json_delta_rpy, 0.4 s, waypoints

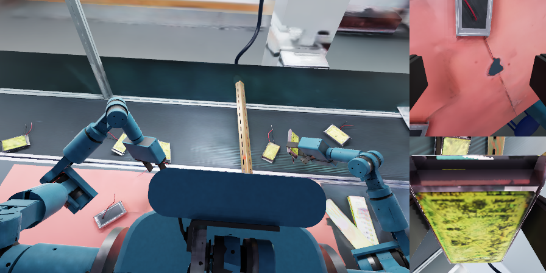R 584 -314 135, 56 56 -61, 3 73 68, 58. L 431 227 141, -17 -34 -93, -38 -84 38, 72. Camera -63 23 953, 64 3 -77, 7 -100 2

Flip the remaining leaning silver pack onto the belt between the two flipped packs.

{"right": {"position": {"x": 27.5, "y": -119.8, "z": -26.9}, "rotation": {"roll": -29.4, "pitch": 6.4, "yaw": 0.8}, "grip": 0.66}, "left": {"position": {"x": -60.2, "y": 95.3, "z": -40.8}, "rotation": {"roll": 18.6, "pitch": 14.7, "yaw": -20.9}}}
